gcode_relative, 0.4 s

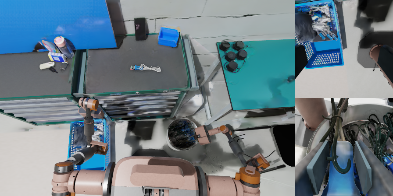R 299 -326 412, -20 69 -70, 96 27 0, 28. L 374 412 700, -6 -1 -100, 0 -100 1, 78. Camera 73 31 1863, 38 2 -93, 4 -100 0

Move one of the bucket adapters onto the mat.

T1 G91 G1 X13.1 Y26.1 Z89.7 A0.2 B0.2 C-4.9 S0.0
